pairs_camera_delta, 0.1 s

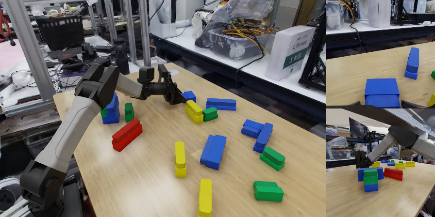R 89 -53 963, 97 -2 25, 22 52 -82, 72. Camera 514, -5 -83 -55

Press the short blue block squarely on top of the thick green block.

position x=+10 y=+1 z=+3 rotation rx=-0.3 ry=-1.0 rz=-0.2 grip=-1
